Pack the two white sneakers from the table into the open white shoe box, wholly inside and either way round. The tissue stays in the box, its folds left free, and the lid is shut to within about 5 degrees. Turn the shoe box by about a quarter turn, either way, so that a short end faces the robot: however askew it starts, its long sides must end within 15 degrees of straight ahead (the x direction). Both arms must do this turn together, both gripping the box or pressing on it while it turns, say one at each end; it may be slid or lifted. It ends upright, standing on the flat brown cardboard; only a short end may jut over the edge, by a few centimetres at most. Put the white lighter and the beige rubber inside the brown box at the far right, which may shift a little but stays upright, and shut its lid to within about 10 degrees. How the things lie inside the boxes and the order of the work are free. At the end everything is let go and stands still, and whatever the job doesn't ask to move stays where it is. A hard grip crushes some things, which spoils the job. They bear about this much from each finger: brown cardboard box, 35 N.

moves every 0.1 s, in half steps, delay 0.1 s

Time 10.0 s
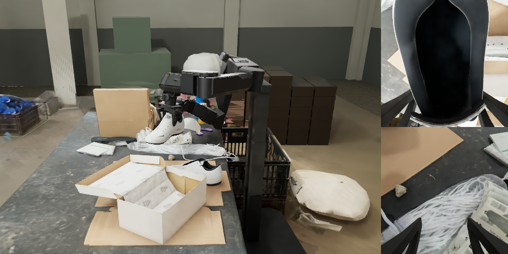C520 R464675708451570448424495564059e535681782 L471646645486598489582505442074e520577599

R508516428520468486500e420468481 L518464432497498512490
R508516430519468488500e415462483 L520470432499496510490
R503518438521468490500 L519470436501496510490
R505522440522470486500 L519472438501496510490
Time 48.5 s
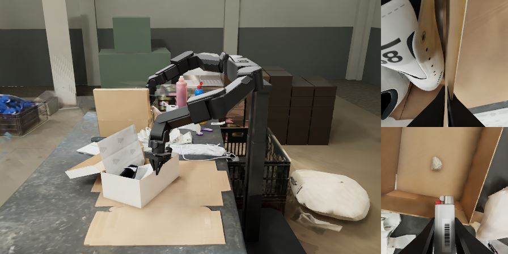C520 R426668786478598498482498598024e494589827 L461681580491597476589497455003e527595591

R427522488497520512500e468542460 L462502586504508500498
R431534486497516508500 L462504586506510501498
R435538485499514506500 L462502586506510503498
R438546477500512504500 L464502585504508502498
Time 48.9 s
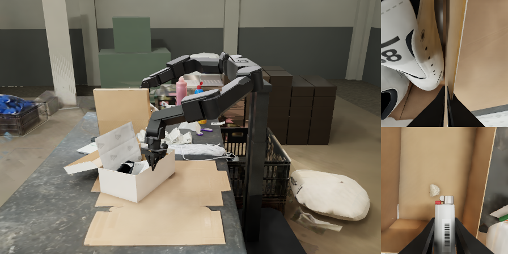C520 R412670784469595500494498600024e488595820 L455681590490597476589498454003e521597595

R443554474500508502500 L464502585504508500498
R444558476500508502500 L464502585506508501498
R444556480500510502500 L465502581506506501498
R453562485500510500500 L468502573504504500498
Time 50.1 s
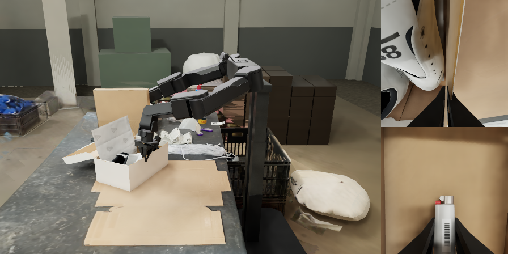C520 R391699776464593501500499600024e476617786 L445681612489597478588499453003e509600605

R507522507 L494498513
R508518497500500496526 L494498513
R509518493500500496526 L497498512
R509518489500500498517 L499500508
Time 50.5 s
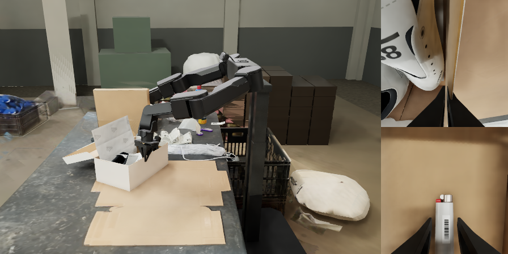C520 R391700779463593502502499600040e476618784 L445681613489597478588499452003e509600606

R509518487 L497500506
R509508489 L499500506e495486506
R507492491 Le496484504
R505462491
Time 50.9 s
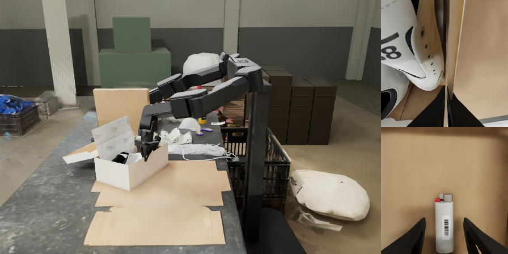C520 R392702778464593503503498600049e476618785 L445681614489597478588499452003e509599606

R504440500
R497416512 L500500496
R495408508 L501500494
R508418499 L500500496
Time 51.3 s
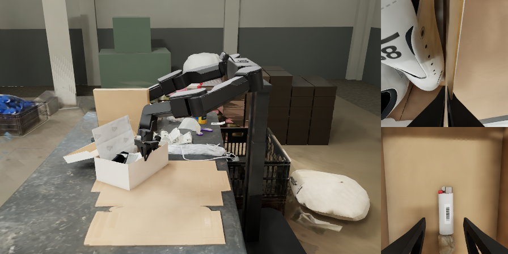C520 R394693778466594503504498600049e477613794 L444681614489597478587499451003e508598607

R518426500e519468566 L503500494
R531432511e526474575 L503500494e498484502
R539436514 L503500494e498482504
R543438515 L503500494
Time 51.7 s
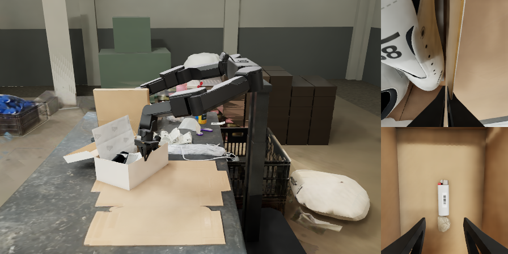C520 R398681779465594503503498600049e480607805 L444681614489597479587499451003e508597607

R535440512
R526452505
R521460506
R519464510
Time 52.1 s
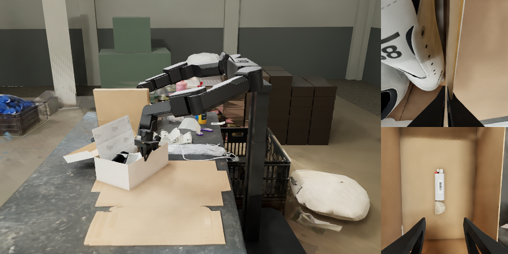C520 R405674781465594502502499600049e485603814 L444681614489597479587499451003e508596607

R517464514
R512470515
R511474511 Le495486506
R509476511 Le495484506
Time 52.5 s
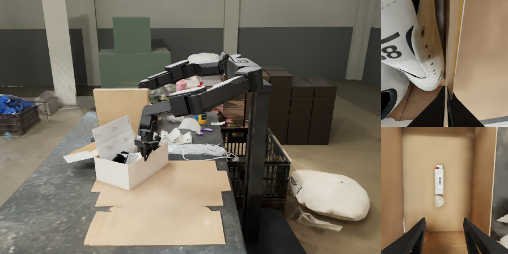C520 R408670781465594502502499600049e487601818 L444681614489597479587500451003e508596607

R509476513500500502496 L500500496
R508476515
R508476515
R505478513
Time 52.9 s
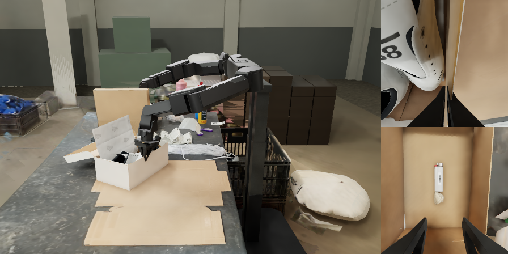C520 R410668782465594501501499600045e488600820 L444681614489597479587499451002e507594608

R503482510
R501486510
R501486512
R499486512
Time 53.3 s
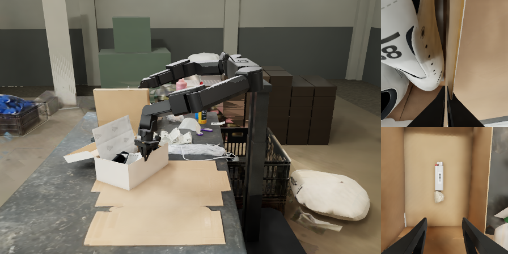C520 R411668782465594501501499600045e488600820 L444681614489597479587499451003e507594608

R499488512
R499490510
R502496504
hold
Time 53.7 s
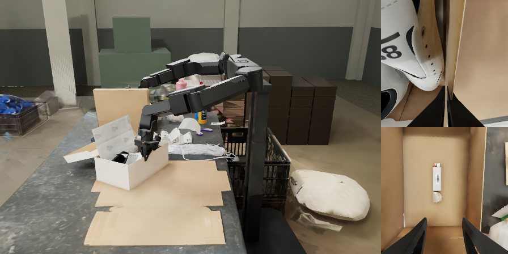C520 R410666783465594501502499600045e489599821 L444681614489597479587499451003e507594608

hold
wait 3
R500490500
R500482500
R498444498500500502495
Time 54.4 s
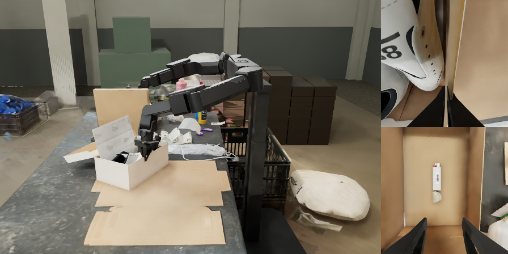C520 R410665783465594501502499600045e489598822 L444681614489597479587499451003e507594608

R498416496500500504495
R494392495499498506492
R499392494499498506492
R498400486501500506492
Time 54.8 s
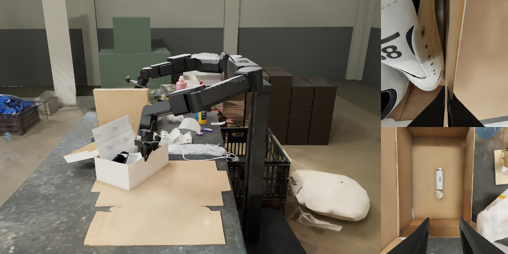C520 R410648783464593500502501600036e490590823 L444681614489597479587499451003e507594608

R499408474502498504492e497466490
R496420445502498502492e483468472
R495428417500496502492
R493440397500492502492
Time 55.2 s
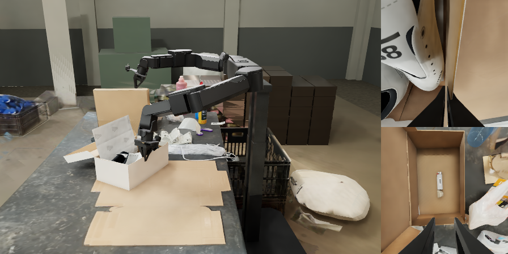C520 R411631779463593502505500600023e491583822 L444681614489597479587499451003e507594608

R494458407500494502492
R496480429502498500492
R496490427502498500494
R495494421502498500495
